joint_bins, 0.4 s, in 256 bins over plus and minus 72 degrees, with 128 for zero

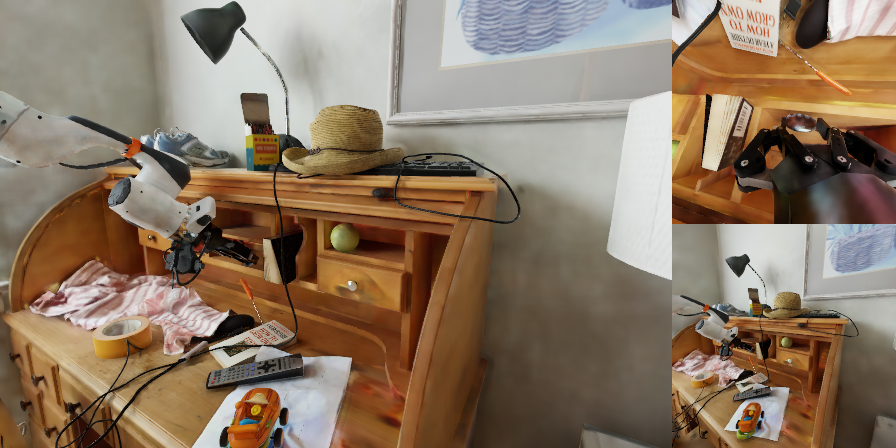R joints 54 50 -48 -96 141 179 -107, 761 57 185, 80 -13 -59, 7 99 -13, 59. Camera 236 -662 454, 77 61 -20, 62 -78 0

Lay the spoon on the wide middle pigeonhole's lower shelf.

125 132 129 134 129 127 129 54
